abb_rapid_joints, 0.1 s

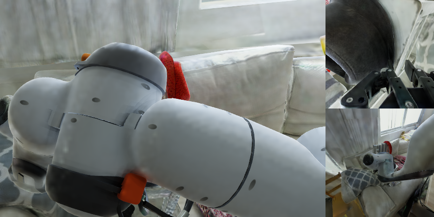R joints 68 62 -41 -98 5 144 35, 613 244 338, 28 -48 -83, 2 87 -49, 28. Camera -204 349 1153, 71 -30 -63, -39 -92 0
MoveAbsJ [68.2,62.1,-41.5,-98.2,5.1,144.4,34.9], vmax, fine, tool0;
g_MoveTo 28.3;

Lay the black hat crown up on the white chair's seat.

MoveAbsJ [74.7,53.1,-45.4,-102.6,3.1,137.0,35.2], vmax, fine, tool0;
g_MoveTo 68.3;
